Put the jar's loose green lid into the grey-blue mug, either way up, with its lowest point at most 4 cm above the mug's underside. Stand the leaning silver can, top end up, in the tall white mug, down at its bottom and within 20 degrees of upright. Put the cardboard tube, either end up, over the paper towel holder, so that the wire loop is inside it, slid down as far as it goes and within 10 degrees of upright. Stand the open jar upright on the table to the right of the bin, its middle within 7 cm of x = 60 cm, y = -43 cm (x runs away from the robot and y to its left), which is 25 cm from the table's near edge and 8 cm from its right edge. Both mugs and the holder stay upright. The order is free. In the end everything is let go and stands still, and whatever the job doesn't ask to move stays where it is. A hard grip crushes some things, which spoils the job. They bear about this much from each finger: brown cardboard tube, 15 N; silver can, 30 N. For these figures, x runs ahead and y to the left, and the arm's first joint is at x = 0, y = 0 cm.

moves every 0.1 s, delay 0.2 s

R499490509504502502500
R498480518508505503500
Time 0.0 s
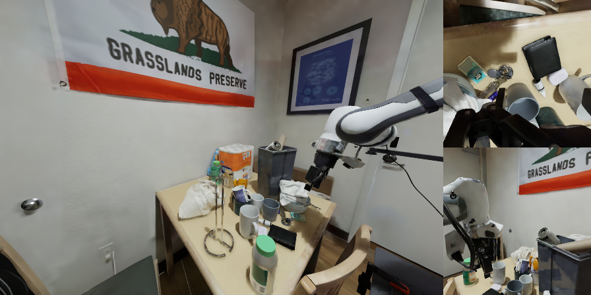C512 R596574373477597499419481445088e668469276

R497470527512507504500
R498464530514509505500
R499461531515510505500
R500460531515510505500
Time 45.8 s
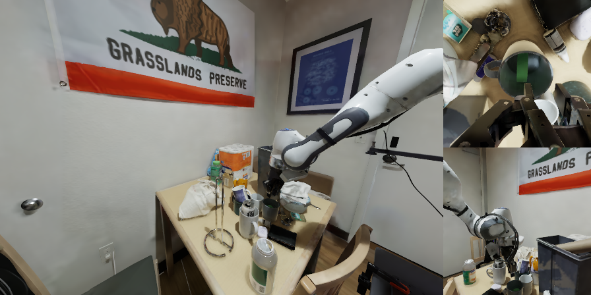C512 R566595397494599512410500457031e636472311

R495484451500489502500
R493483452501489502500
R492482453502489503500
R490483454502489503540
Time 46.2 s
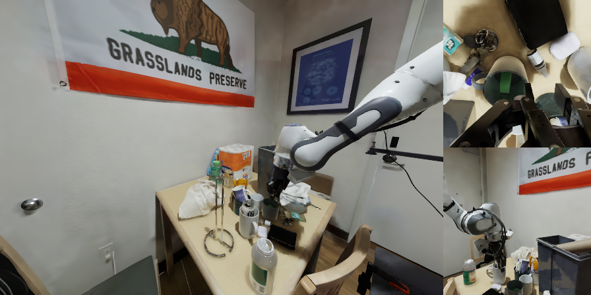C512 R564591383493599512414500449031e641469300

R488483455502490504540
R486485456502490504540
R484487457502490504535
R481489458502490503526
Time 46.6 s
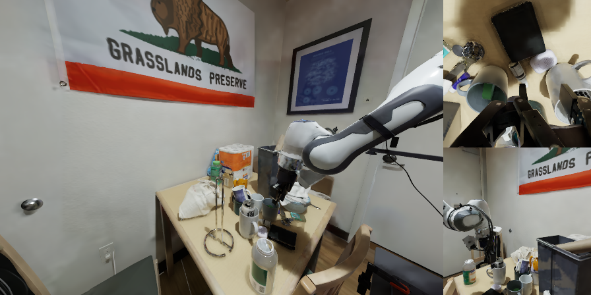C512 R562587371491599513417500444048e645467292

R479491459502490503517
R476493459502491504508
R474495460502492504500
R473497460502493504500
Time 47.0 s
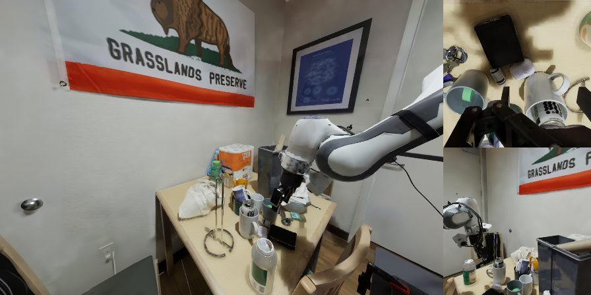C512 R557584358488598514423500437079e649467285

R471498461502494503500
R470498461502495503500
R470498462502495503500
R477498474501497503500
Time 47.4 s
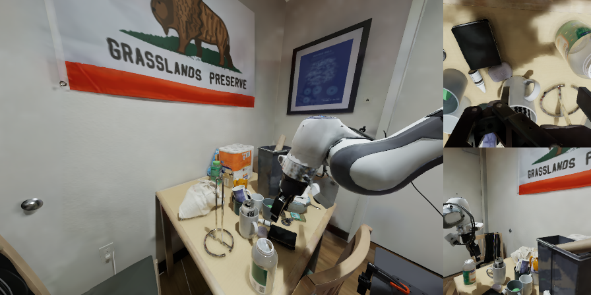C512 R550584344485598515428500430079e650467281

R479498477501497503500
R481498481501497502500
R481498481501497502500
R482498483501497502500
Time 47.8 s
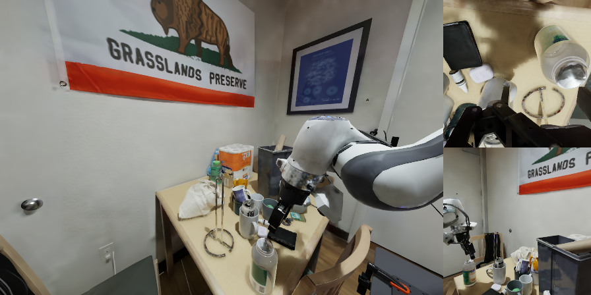C512 R545584337484597516430500428079e650467280

R483498486501498502500
R484498489
R485498490501498502500
R485498491
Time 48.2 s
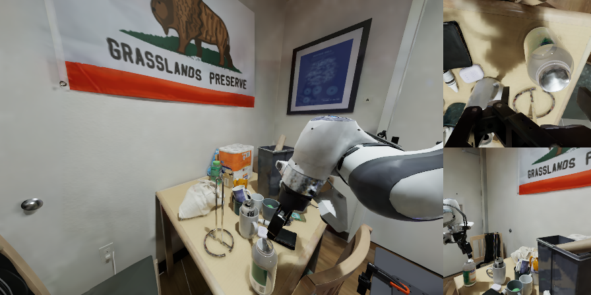C512 R542584331482597516432500427079e650467279

R485499491
R485499491500498501500
R486499492
R487499494
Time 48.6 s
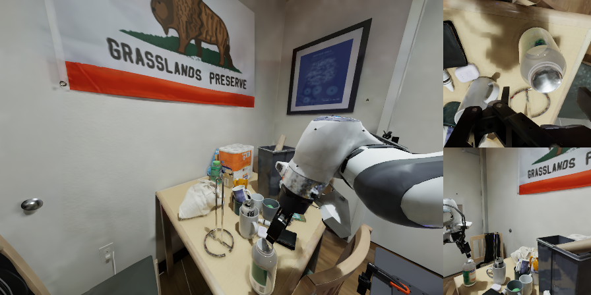C512 R541584329482597517433500426079e650467279

R487499496
R488499498
R488499499
R488499499
